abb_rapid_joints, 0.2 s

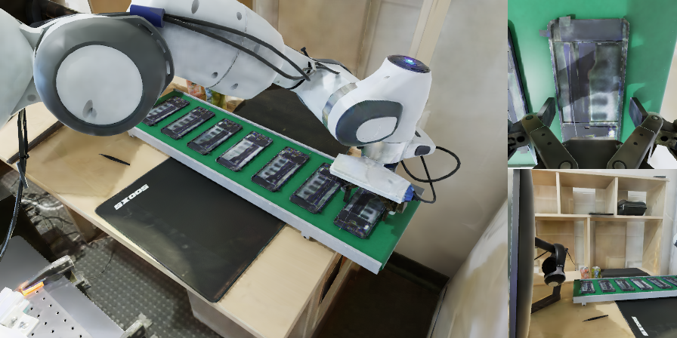R joints -18 57 -16 -69 15 124 -34, 663 -357 54, -2 -1 -100, -4 -100 1, 88. Camera 102 -468 646, 60 44 -67, 59 -81 -1
MoveAbsJ [-17.5,57.3,-15.9,-68.8,15.3,123.6,-34.0], vmax, fine, tool0;
g_MoveTo 88.2;

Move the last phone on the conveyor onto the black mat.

MoveAbsJ [-18.3,57.7,-14.9,-68.0,15.9,124.0,-35.4], vmax, fine, tool0;
g_MoveTo 88.4;
